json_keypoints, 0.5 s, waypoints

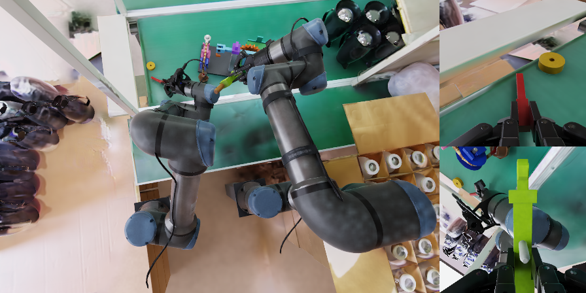R 487 -193 283, 5 66 -75, -79 -43 -43, 18. L 636 93 22, 53 69 -50, 79 -61 0, 13. Camera 140 -14 994, 13 -11 -99, -18 -98 8
{"right": {"points": [480.8, -272.6, 372.8, 502.1, -185.2, 291.0, 471.8, -201.8, 274.5]}, "left": {"points": [572.9, 10.0, 82.1, 649.3, 82.5, 22.3, 622.8, 102.8, 22.3]}}

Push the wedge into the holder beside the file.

{"right": {"points": [483.3, -272.0, 372.0, 497.1, -190.5, 284.4, 481.0, -199.1, 276.2]}, "left": {"points": [466.0, -9.0, 130.0, 548.0, 57.7, 72.3, 534.7, 72.5, 73.9]}}
